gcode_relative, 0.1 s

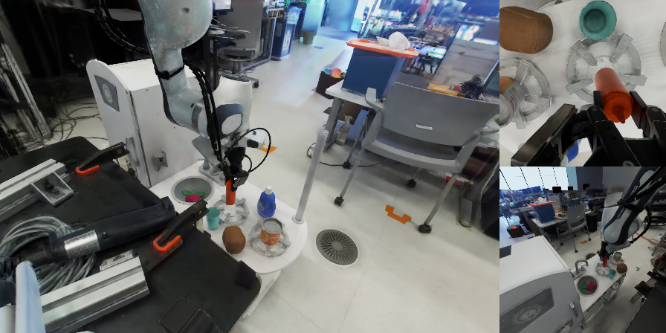R 611 42 139, 0 0 -100, 21 98 0, 33. Camera 176 -353 668, 64 48 -61, 65 -75 9

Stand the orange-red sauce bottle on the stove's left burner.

G91 G1 X0.2 Y0.0 Z-2.1 A0.0 B0.0 C0.0 S0.3
